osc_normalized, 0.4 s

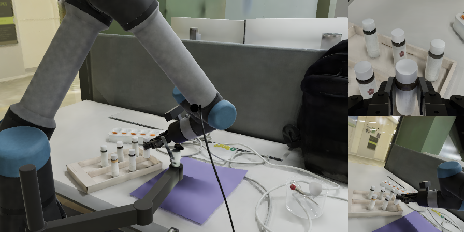R 500 42 92, -12 86 -50, 99 14 1, 22. Camera -352 -606 566, 79 51 -33, 54 -84 0

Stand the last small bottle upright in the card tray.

[-0.001, -0.002, -0.088, 0.000, 0.000, 0.000, 1.00]
